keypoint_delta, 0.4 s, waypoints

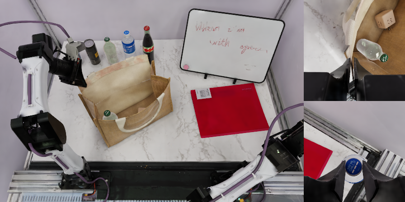R 487 767 267, 74 49 46, 53 1 -85, 29. L -296 730 490, 50 81 30, 82 -33 -48, 7. Camera 970, -3 87 48, 100 4 0

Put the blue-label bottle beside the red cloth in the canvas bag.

R497477499522484479492484528 L499500500495501503506497496
